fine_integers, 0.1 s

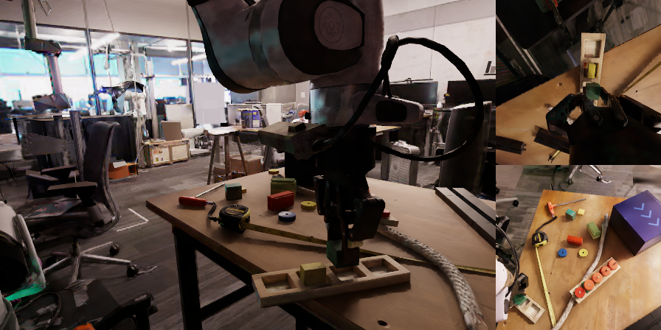R 416 -91 50, 0 -1 -100, 46 89 -1, 31. Camera 64 -311 258, 63 75 -22, 76 -65 -3
41624,-9114,4977,-7477,-30486,115,3117

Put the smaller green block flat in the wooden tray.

41907,-9678,4676,-7663,-30485,43,0
